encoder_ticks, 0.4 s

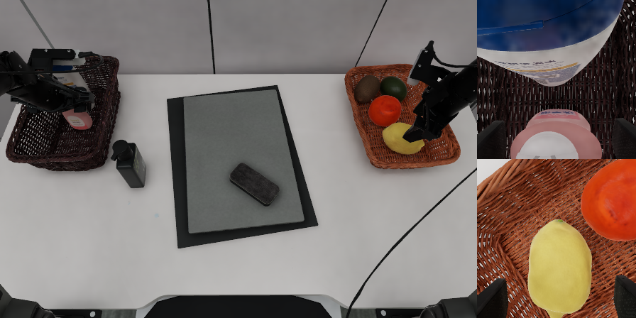R joints -17 115 -87 12 63 -79, 407 -381 112, 11 18 -98, 86 -51 0, 73. L joints 12 119 -81 -9 33 18, 477 389 87, 41 0 -91, 1 -100 0, 74. Camera -3 2 688, 49 0 -87, 0 -100 0
1852,3352,1056,2183,2768,1150,73,2181,3397,1129,1943,2428,2258,74

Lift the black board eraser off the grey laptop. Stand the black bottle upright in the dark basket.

1906,3294,1111,2171,2752,1221,74,2182,3355,1088,1953,2507,2249,74
